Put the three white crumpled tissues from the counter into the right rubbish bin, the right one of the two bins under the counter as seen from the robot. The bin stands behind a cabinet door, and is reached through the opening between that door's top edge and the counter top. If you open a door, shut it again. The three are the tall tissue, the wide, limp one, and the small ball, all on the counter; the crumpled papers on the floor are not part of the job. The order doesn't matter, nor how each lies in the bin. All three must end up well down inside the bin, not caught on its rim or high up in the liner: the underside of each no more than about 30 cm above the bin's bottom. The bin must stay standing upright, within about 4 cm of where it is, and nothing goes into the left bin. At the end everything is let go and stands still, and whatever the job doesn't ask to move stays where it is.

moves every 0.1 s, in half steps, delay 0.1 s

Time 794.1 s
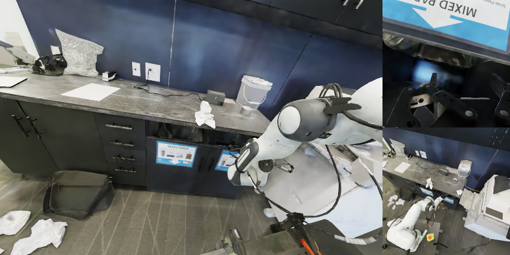C532 R599631417507547588403525494088e585524316

R456412401469472469500
R453406407468468467500
R455408422469466465500
R456410433469464465500
R459412447472464465500
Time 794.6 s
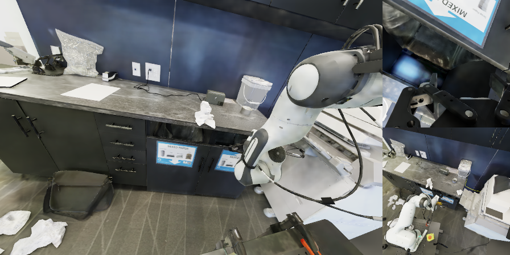C532 R590619405503559581414543472088e576500315

R461414458472462465500
R462416469474462466500
R464418476476460465500
R464420485479460466500
R466422492480460468500
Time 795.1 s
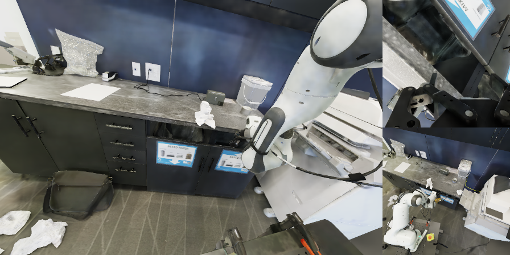C532 R582606403499570571436554446088e571481308

R464424497480458468500
R466424501480458468500
R467424507483458469500
R468424513485458469500
R470426521485456469500
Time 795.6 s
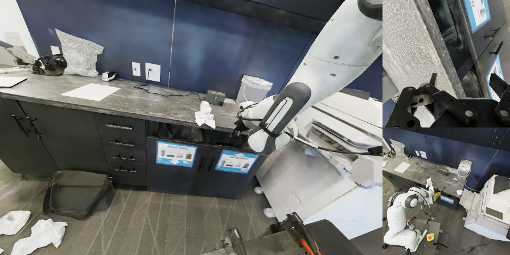C532 R573595404496579561465556425088e573467301

R471430525486456471500
R474430531487454473500
R476428536487454473500
R477430538488454475500
R476432539490454474500
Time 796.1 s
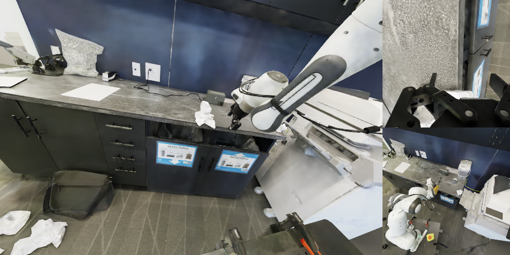C532 R565584409494586550499551414088e586459295

R470440537489452476500
R468446536489452476500
R464450538488454479500
R464456543487454480500
R464462547488454482500
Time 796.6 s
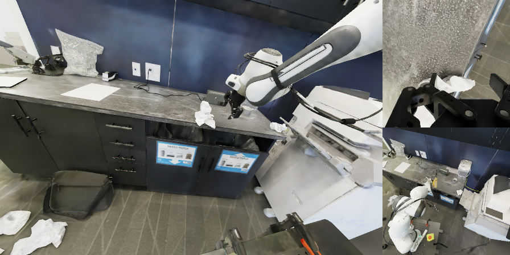C532 R558573413495591541535540415088e595458293

R464466550487452484500
R465470552488452486500
R465472552486454487500
R463476553486454487500
R460476552487454489500
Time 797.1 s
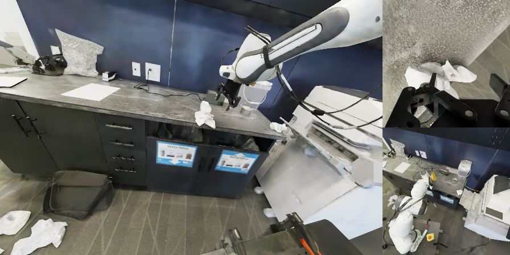C532 R550566418496595530565525429088e596462297

R456480552487452489500
R455484550485452490500
R455488550486452492500
R456490552486454492500
R459494550487456493500
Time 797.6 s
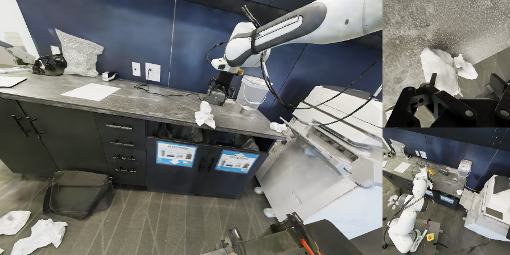C532 R541561423497598519588512453088e591470304

R464496547488462495500
R473498542492472498500
R481500540493478499500
R488500536495482498500
R492500534495486498500
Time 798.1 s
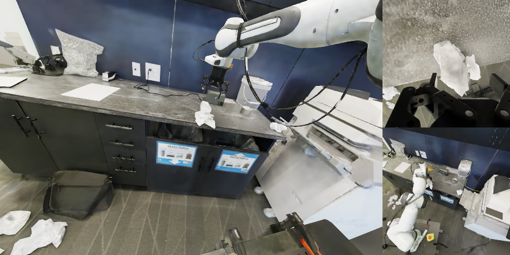C532 R534559427497599511597505476088e583481310

R494500531496490497500
R496502530499490498500
R496502530498490497500
R500502530498490497500
R506502527
